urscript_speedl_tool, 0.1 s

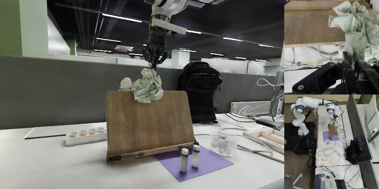R 45 -41 632, -10 99 -5, -94 -11 -33, 9. Camera 311, 1 11 99, 100 -4 0

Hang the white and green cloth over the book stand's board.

speedl(in_tool([0.003, -0.109, 0.062, 0.00, 0.00, 0.00]), a=5)
rq_move(254)
